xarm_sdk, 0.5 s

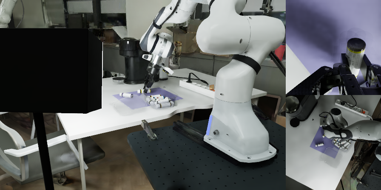R 666 45 29, 5 37 -93, -98 18 2, 23. Camera -562 512 444, 89 -33 -32, -35 -94 0
arm.set_servo_cartesian([666.0, 44.7, 28.7, 178.7, 21.8, -100.9])
arm.set_gripper_position(226)

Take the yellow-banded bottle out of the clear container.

arm.set_servo_cartesian([677.2, 44.9, 20.7, 179.8, 22.2, -100.0])
arm.set_gripper_position(3)
